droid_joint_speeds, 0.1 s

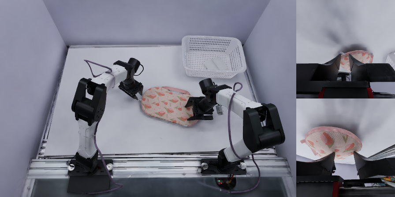R joints 14 88 50 -42 -11 100, 256 -170 54, 9 21 -97, -99 -8 -11, 68. L joints -25 118 89 -51 1 -76, 363 95 51, 13 -8 -99, 77 -62 15, 31. Camera -167 42 954, 49 0 -87, -1 -100 0

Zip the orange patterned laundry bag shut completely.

[0.00, 0.01, 0.00, 0.00, -0.01, 0.00, 0.22, 0.00, -0.01, 0.00, 0.00, -0.01, 0.01, 0.65]
